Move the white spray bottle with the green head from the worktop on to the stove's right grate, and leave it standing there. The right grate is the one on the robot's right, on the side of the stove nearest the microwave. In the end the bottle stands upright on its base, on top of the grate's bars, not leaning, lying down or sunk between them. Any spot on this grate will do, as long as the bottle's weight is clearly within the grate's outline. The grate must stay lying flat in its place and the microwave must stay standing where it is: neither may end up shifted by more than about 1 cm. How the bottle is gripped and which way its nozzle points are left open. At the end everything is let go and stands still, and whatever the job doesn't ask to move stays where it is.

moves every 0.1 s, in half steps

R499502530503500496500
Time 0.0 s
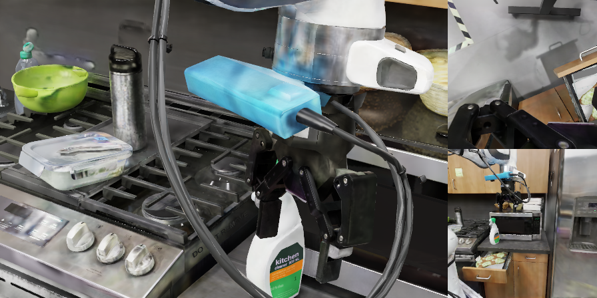C524 R516589387489599488448505585089e410524357

R499504559505498493500
R498506589507498492500
R496510606508500489500
R493510609510500488500
R495512608511500490500
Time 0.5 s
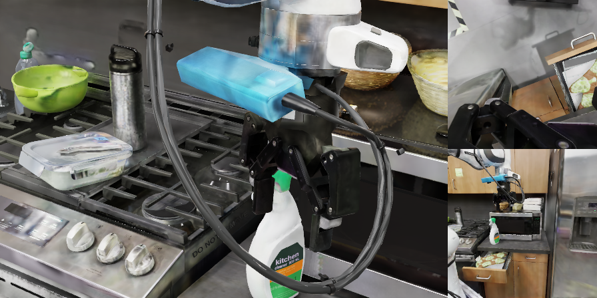C524 R516590401495599491446505584089e410524357

R494510607511500490500
R496510606511502490500
R496510606511502490500
R496510606511502490500
R496510606511502490500
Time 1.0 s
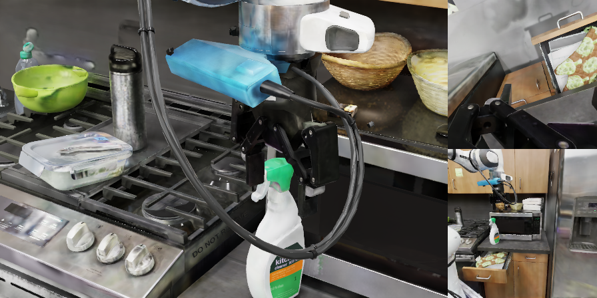C524 R515591420502600496445504583089e412524358

R496510606511502490500
R497510607512500492500
R497510607512500492500
R497510607512502492500
R497508607512502492500
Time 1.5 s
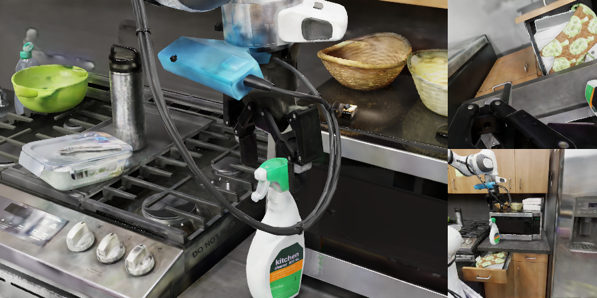C524 R515594438509600502443504582089e415522361

R498506609512502492500
R498502609512500492500
R499502611512500492500
R500502613512500492500
R501504612512502492500
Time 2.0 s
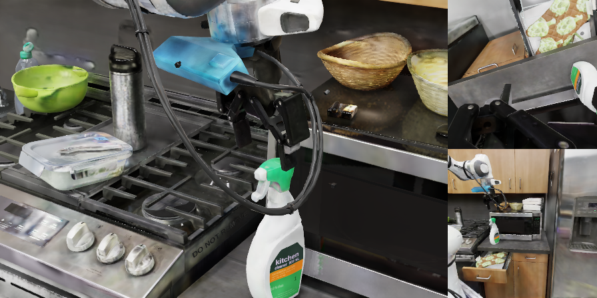C524 R514595456516598507442503581089e419521365

R500504614512502494500
R502506614512502494500
R502506614512500492500
R504506613510500493500
R505508610509500491500
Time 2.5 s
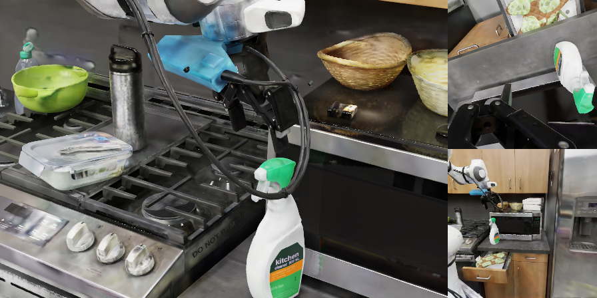C524 R513598475521597514441501581089e425519372

R507508609509500491500
R510512607508500489500
R510514607508500489500
R512514602508500489500
R510510580507502492500
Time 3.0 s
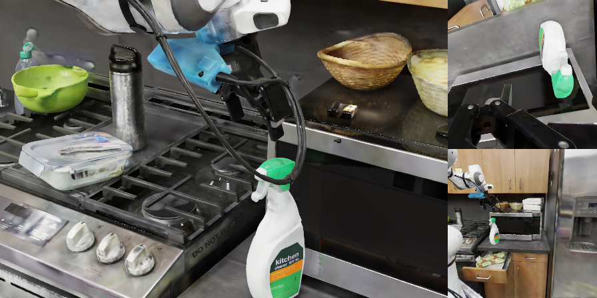C524 R513601493527594519440501580089e432519380

R512512568506502495500
R515514555504502495500
R516514548
R513512543
R511510539
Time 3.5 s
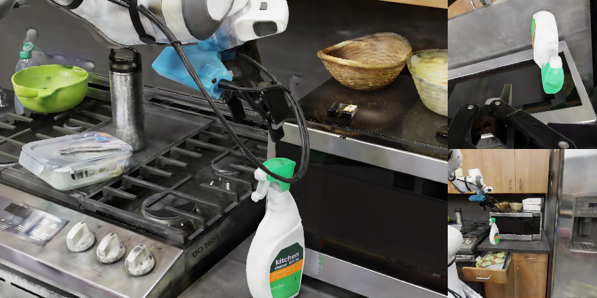C524 R514605501528594521440500580089e438519385

R511506535
R510504533504502495500
R511502530504502495500
R510504529
R509502527
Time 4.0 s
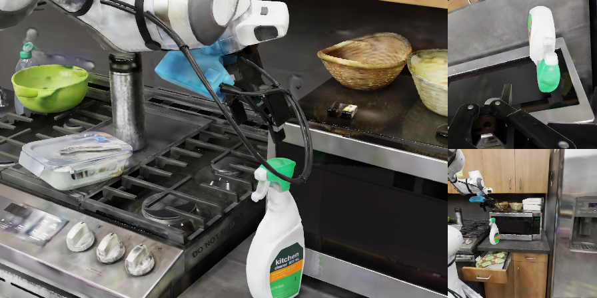C524 R515607504528593522439500580089e441520387

R507500523
R507496519
R506494515
R506492512
R505492511
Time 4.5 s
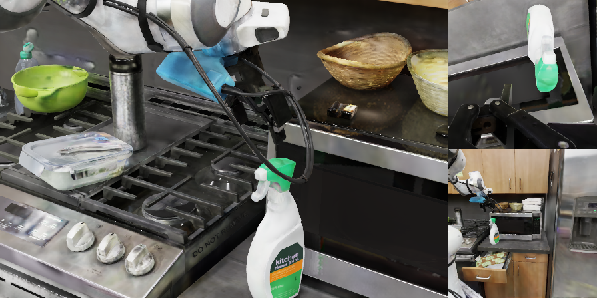C524 R515608505528593522440500580089e442520388

R505492511
R505494511
R504498507
R505500504
hold
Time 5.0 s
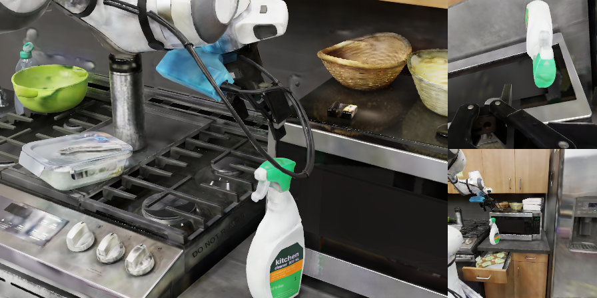C524 R516607507530593522440500580089e442520389

hold
hold
hold
hold
hold
R506526508500498500500
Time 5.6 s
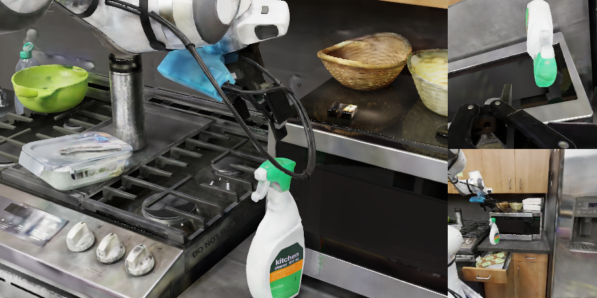C524 R516607507530593522440500580089e443521389

R515552520500494500500
R518566522500494500500
R523584527
R524586524
R521578523501498502500
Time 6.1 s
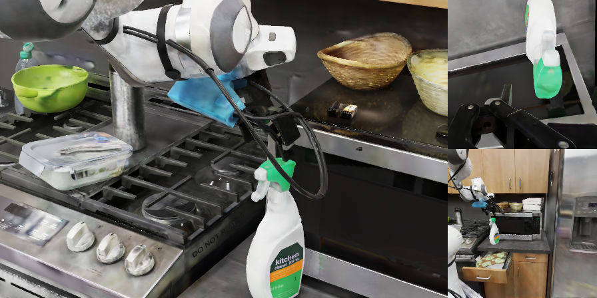C524 R520619511530593523438500578089e450523394

R515554517
R514540515
R514532511
R514530509
R513528507
